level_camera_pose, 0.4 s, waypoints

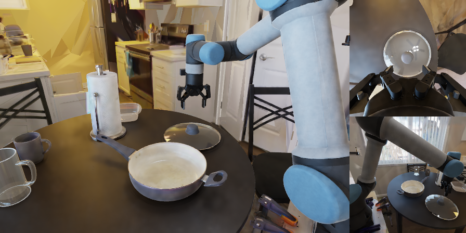R 81 372 930, 0 100 -1, 98 0 21, 85. Camera 528, 0 41 91, 100 1 0
R520593483500600499598500521085

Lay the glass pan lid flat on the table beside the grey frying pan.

R520592483500600500598500521085
